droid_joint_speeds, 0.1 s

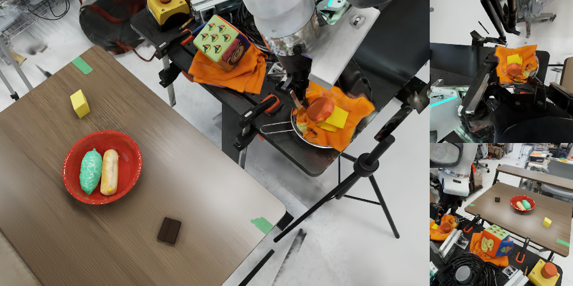R joints 56 -1 -25 -164 41 147 74, 227 205 93, -32 26 -91, 94 21 -27, 76. Camera 639 383 686, -29 -33 -90, -73 68 -2

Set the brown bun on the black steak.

[0.00, -0.02, 0.01, -0.01, -0.05, 0.02, 0.04, 0.14]
